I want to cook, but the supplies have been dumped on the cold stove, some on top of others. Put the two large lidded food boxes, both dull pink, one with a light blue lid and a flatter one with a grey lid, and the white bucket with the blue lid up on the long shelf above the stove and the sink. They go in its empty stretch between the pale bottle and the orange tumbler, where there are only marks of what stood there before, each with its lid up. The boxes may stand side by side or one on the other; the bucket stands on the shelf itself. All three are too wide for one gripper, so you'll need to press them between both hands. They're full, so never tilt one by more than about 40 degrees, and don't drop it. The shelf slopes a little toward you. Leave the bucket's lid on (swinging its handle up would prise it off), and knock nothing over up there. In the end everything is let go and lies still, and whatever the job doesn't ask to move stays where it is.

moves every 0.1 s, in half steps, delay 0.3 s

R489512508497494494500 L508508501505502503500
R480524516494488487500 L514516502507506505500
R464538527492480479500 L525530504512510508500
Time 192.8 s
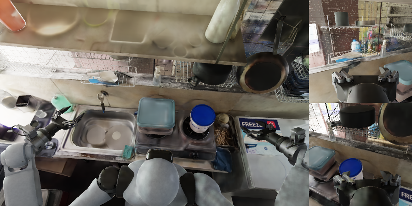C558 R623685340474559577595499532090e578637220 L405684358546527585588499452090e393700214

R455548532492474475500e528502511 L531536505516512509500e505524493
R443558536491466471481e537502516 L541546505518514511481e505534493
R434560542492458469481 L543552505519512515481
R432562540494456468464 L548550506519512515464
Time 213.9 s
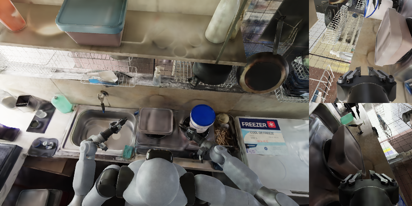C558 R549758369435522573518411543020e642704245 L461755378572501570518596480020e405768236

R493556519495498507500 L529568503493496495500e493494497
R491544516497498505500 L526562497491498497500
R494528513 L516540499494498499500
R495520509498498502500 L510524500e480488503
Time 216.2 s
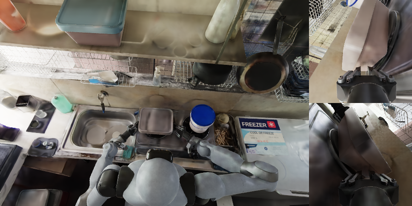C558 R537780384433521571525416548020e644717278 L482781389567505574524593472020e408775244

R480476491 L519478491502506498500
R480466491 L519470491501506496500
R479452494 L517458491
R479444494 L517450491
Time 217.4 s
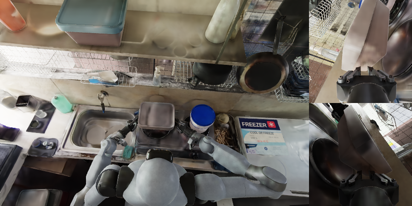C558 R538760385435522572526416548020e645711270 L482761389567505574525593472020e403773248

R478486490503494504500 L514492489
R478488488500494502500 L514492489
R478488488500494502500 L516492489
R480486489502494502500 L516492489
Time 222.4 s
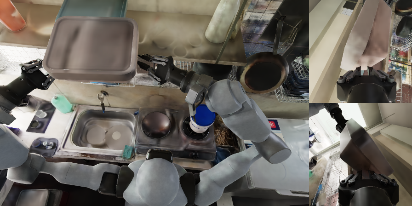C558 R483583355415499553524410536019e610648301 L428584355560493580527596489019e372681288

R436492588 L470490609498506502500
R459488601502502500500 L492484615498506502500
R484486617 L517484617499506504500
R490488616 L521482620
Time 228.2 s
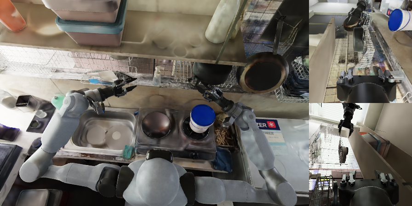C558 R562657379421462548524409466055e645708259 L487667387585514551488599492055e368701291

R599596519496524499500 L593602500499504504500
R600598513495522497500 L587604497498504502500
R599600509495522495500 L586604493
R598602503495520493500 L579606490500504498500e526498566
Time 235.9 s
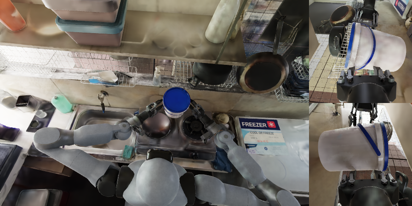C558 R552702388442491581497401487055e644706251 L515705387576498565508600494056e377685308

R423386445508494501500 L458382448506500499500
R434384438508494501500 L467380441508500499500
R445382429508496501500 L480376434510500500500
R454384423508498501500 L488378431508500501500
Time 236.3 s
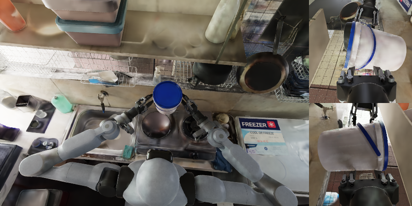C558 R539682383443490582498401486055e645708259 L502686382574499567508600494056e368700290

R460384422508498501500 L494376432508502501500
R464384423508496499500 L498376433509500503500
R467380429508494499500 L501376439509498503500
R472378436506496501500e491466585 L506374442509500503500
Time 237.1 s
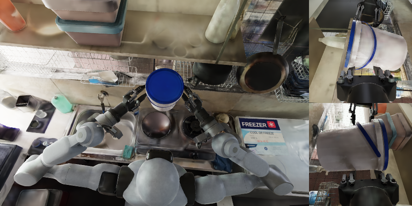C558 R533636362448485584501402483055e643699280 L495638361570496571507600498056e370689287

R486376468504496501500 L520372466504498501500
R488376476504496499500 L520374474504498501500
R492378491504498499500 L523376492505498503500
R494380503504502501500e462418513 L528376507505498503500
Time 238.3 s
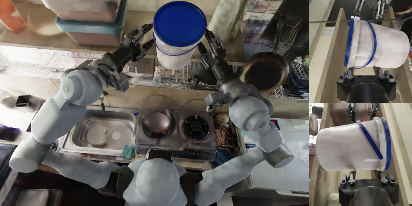C558 R542581380466478592502403478055e626665300 L504582383565495576505600502056e395646295

R495502574 L524500569501506504500
R492510560 L522510557
R489518541 L519520537
R489522528 L519526525
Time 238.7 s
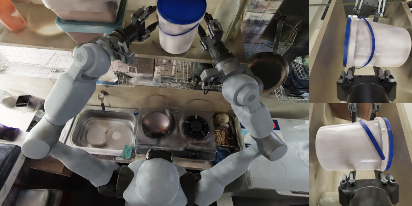C558 R544579399470479593501402478055e622665306 L507580403566496575504600502056e402643304

R486520515 L518524511
R487518506 L516522501
R486512498 L517514495
R486512498 L517514495
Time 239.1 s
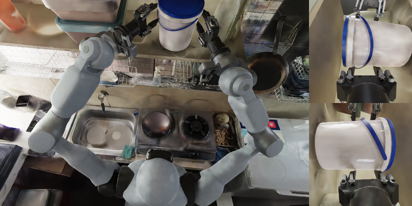C558 R545584407470479593501402479055e622667309 L508584411566496575504600502056e404644308

R486510498 L515512495
R486508498 L515510493
R487506498e501494494 L515510493
R487506498e501494494 L515508493
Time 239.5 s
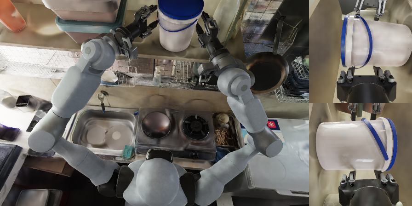C558 R545585407470478593501403477055e622668309 L508585411566495575504600503056e403645309

R487506496 L515508493
R487504496 L515508493
R487504496 L515508493
R487504496 L513508494
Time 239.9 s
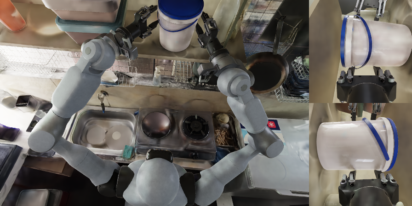C558 R545585407470478593501403478055e623668309 L508585411566495575504600503056e403645309

R487504496 L513508494
R487504496 L513508494
R487504498 L513508494
R487504498 L513508494
R487504496 L513506494
R487504496 L513506494
R487504498 L513506494
R487504498 L513506494
R498502498 L506504497
R506502499 L498502500
R512502500 L490502502
R516500499 L484502501
R519502472 L472502479
R522504443 L462502456
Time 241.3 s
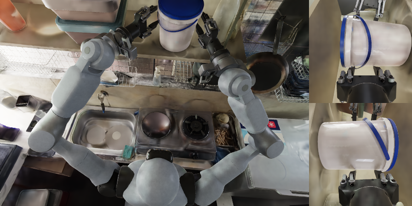C558 R545586407468479592500402478055e624669308 L508586411567496574503600503056e402645308

R516502408 L460500422
R510502386 L465500396
R504498398504502501534 L477496403502500498533
R502496418504502501534 L486498421502498498533
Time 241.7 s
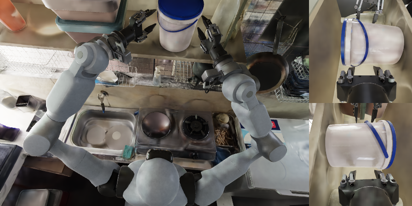C558 R548589397468480593500402479055e627670303 L502588403567497574503600501056e397648304

R498498443502500500524 L491502447500498500523
R503492459502500502507 L493496461502500500507
R507494481 L491496483e492510501
R509494492 L493496495
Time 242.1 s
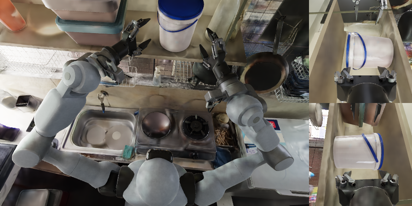C558 R547589380468479593499402478088e631671297 L500588386567497574503600502088e391651297

R510494498 L492496503
R508494499 L492496503
R508494499 L492496503
R506494499 L492494503
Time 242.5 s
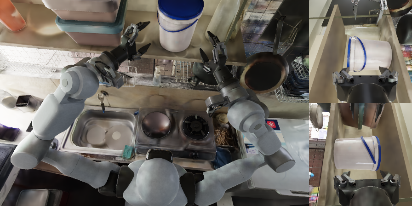C558 R546589378468479592500402478089e631671295 L500588383567496574503600502088e390652296

R504496499 L492496503
L494498501
hold
hold
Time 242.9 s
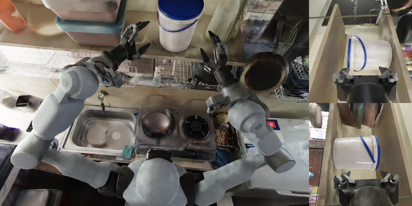C558 R547589378469479592500403478089e632671295 L499588384567496574503600503088e389652296

hold
hold
hold
hold
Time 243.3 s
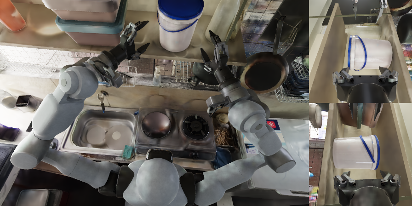C558 R547589378469479592500403478089e632671295 L498588384567496574503600502088e389653296

hold
hold
hold
hold
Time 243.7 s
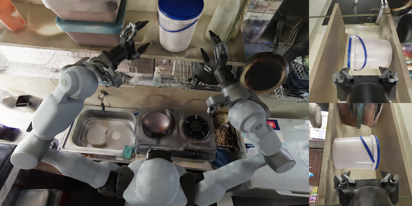C558 R547589378469478592501403478089e632671295 L498588384567496574503600502088e389653296

hold
hold
hold
hold
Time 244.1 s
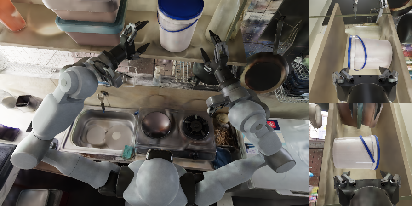C558 R547589378469478592501403478089e632671295 L498588384567496574504600502088e389653296

done
